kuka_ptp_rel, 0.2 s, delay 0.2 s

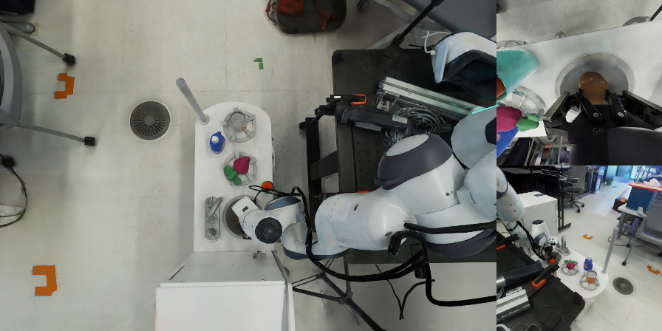R joints 32 99 -12 -63 13 170 27, 594 229 -10, 20 -4 -98, 9 100 -2, 49. Camera 581 166 1035, 0 -13 -99, -100 -3 0

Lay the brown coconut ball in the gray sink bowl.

PTP_REL {A1 -0.21, A2 -0.06, A3 0.23, A4 -0.14, A5 -1.01, A6 0.33, A7 0.45}
GRIP(79.8)
